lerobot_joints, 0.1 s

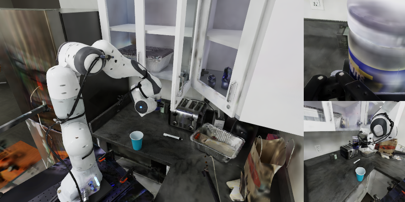R joints -20 0 19 -142 131 147 30, 593 39 322, 82 39 -42, 43 -90 -2, 69. Camera -224 -656 943, 65 58 -49, 67 -74 0
{"j1.pos": -20.3, "j2.pos": 0.3, "j3.pos": 18.6, "j4.pos": -141.9, "j5.pos": 131.5, "j6.pos": 146.7, "j7.pos": 30.2, "grip.pos": 78}

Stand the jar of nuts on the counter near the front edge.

{"j1.pos": -21.1, "j2.pos": 6.0, "j3.pos": 17.2, "j4.pos": -142.5, "j5.pos": 136.8, "j6.pos": 139.6, "j7.pos": 19.9, "grip.pos": 32}
